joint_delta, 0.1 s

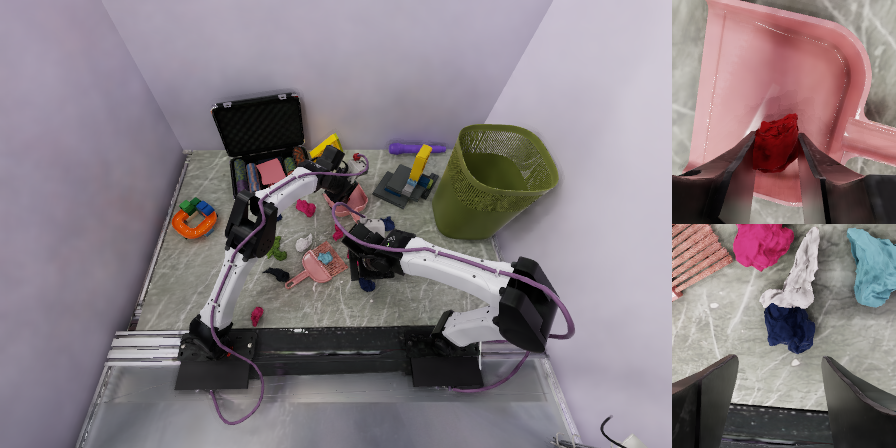R joints 52 81 54 -46 16 46, 180 -105 86, 38 5 -92, 8 -100 -3, 64. L joints -33 142 121 -34 16 19, 476 -47 43, 32 -54 -78, -85 -53 2, 30. Camera -122 7 858, 52 -3 -86, -2 -100 2

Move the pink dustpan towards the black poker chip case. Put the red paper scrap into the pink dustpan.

R519478484481524524501 L495507495527481489470
